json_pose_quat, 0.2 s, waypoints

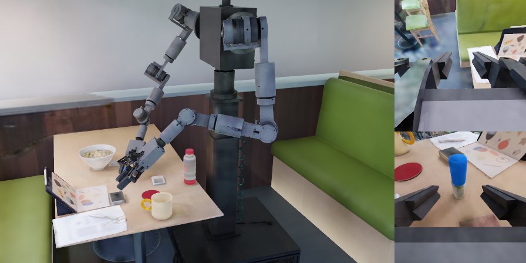R 534 -122 39, 41 69 -60, 86 -51 0, 73. L 601 442 287, 73 -2 -68, -1 -100 2, 39. Base. Camera 663 1697 934, -26 -90 -34, -96 27 0
{"right": {"position": [0.534, -0.122, 0.039], "rotation": [0.223, -0.776, -0.443, -0.389], "gripper": 0.073}, "left": {"position": [0.601, 0.442, 0.287], "rotation": [0.013, 0.917, -0.002, 0.399], "gripper": 0.039}, "base": [0.000, 0.000, 0.000]}

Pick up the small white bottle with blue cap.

{"right": {"position": [0.534, -0.119, 0.035], "rotation": [0.223, -0.776, -0.443, -0.388], "gripper": 0.074}, "left": {"gripper": 0.041}}
